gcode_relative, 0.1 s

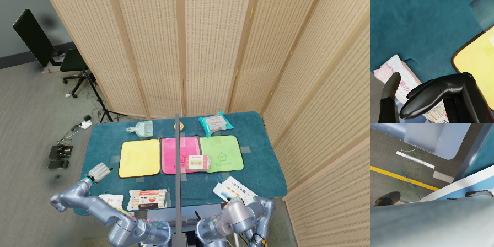R 135 -325 17, 8 -9 -99, 93 36 4, 104, tips -13 66 140, -17 158 142, -28 81 97, -43 83 85, -57 80 72. L 354 481 137, 2 2 -100, 77 -63 0, 100, tips 14 66 141, 19 154 143, 37 80 103, 46 81 82, 59 86 68. Camera -122 -18 1328, 57 -2 -82, -7 -100 -2

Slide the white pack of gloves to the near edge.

T1 G91 G1 X4.2 Y-3.0 Z-0.1 A0.0 B-0.1 C4.2 S104.0
T2 G91 G1 X0.0 Y0.0 Z0.0 A0.0 B0.0 C0.0 S103.0
